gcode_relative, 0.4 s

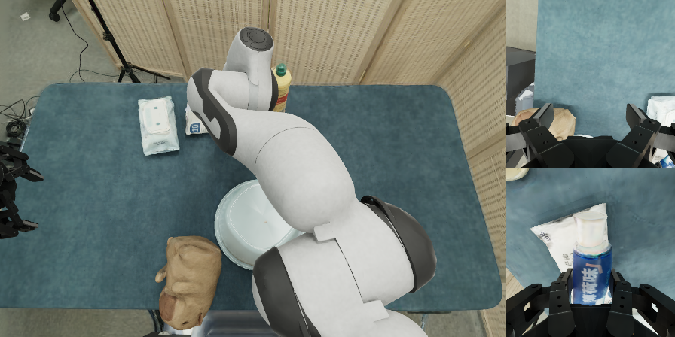R 717 93 93, 7 27 -96, -96 27 0, 41. L 362 394 318, 0 -8 -100, 97 23 -2, 85. Camera 243 -10 852, 37 1 -93, 6 -100 1

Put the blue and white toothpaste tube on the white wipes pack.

T1 G91 G1 X6.3 Y13.6 Z0.8 A0.7 B-0.2 C1.3 S0.8
